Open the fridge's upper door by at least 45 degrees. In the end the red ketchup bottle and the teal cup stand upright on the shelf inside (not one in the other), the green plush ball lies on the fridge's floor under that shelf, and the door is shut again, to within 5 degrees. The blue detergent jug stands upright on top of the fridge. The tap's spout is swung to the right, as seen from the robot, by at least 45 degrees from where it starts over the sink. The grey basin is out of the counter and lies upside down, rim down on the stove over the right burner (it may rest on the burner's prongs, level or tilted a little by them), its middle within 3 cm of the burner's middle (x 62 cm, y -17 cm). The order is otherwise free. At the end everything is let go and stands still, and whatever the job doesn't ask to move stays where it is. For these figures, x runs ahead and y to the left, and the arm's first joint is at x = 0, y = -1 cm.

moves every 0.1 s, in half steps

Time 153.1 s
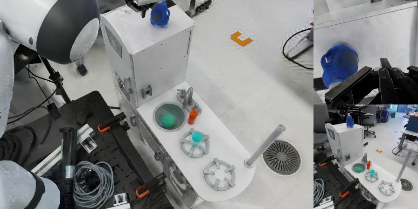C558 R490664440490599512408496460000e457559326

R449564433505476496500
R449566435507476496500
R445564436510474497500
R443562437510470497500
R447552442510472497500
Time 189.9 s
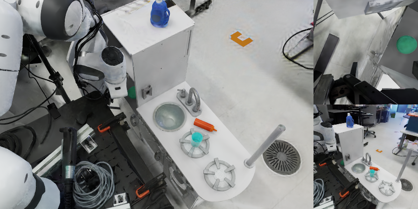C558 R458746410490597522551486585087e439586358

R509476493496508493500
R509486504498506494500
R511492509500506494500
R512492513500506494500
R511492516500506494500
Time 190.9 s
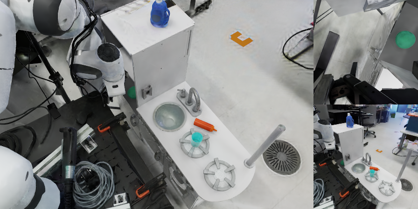C558 R459743410493597521554486583087e437583357

R503504503
R502504501
R500506500
R498506501
R498506501
R498506501
R498506501
R498504501
hold
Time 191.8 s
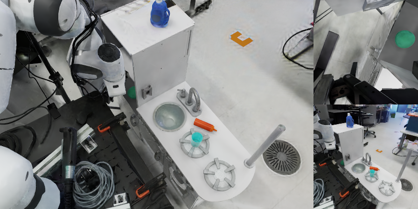C558 R460743410493597521554485583087e437583357

hold
hold
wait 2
R505500495501486502469
R509500489501474502469
R516494475501460502473
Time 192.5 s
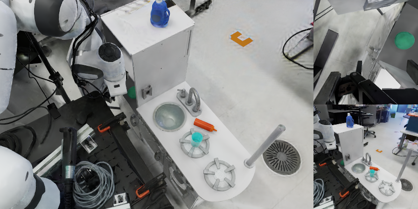C558 R460743410493597521548485586068e438583357

R520488459499452502483
R528474436497452503493
R529460417497454503500
R521452424497464503500
R532444429497472505500
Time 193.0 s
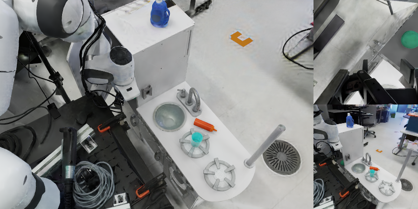C558 R467742402490598517526486596056e442581354

R544442434497478505500
R546446440497482505500
R556454441495486505500
R564462445496490507500
R555468452496492507500
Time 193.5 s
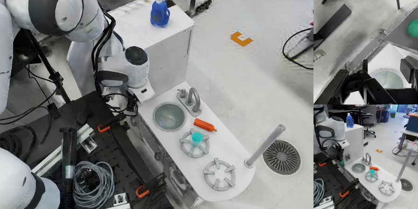C558 R480737393489598513518489598056e444576351

R561476456496496507500
R566480459498498507500
R575484463498500507500
R555486474498500507500
R560494477498500507500
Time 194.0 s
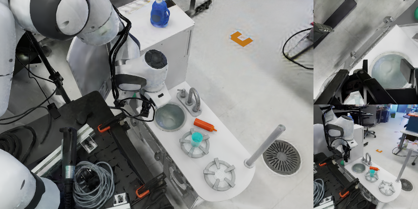C558 R493735386487599511518492598056e449576348

R566502478497502505500
R578510474495504505500
R561510479497504505500
R565514480495504505500
R570518483495506505500
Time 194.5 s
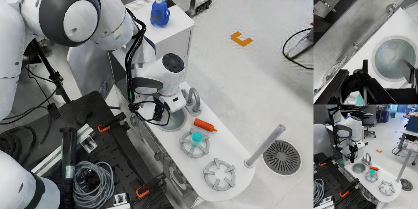C558 R505736382487599509520493598056e453579348

R582520482495508505500
R565516486497506505500
R569520487497506505500
R573522488495508505500
R584524487495510505500
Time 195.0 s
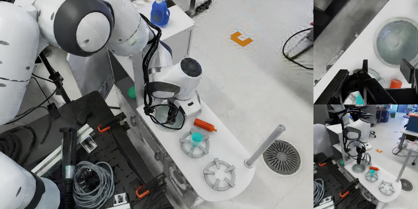C558 R519740379487599508524495597056e459585347

R566520492495508504500
R569524494497508503500
R574526496495508504500
R584530498495510505500
R568524498495508505500
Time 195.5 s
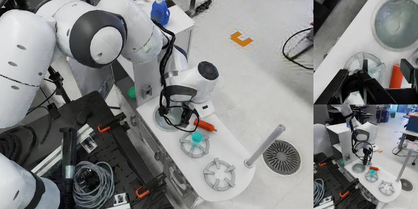C558 R532743377487599507530498595056e464594347

R573528501497508503500
R576532504497510503500
R585534508495510504500
R566528507497508503500
R570532512497508503500
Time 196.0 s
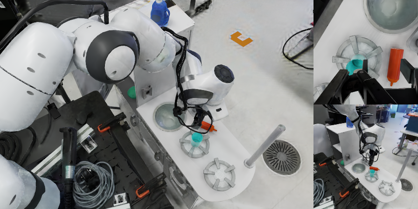C558 R545748378487599506535499594056e470605345

R569534518496508501500
R570534522496508501500
R562530522496506501500
R553528519497506503500
R546524516497506503500
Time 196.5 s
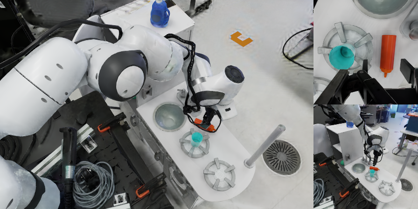C558 R555753381488599506540499592056e474617343

R539520514
R534516511496504501500
R529512509
R525510508
R522508506499502502500
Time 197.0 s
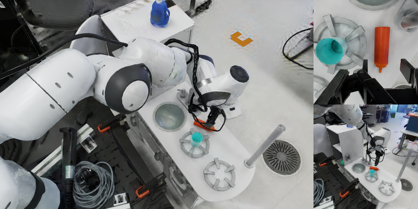C558 R561756383489599505542500591056e476626340

R521508507
R519508503497502503500
R513504501
R508502500
hold
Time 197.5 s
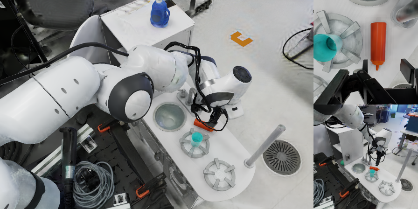C558 R563757384489599506543500590056e477631337

hold
hold
R501496496
R501496496
hold
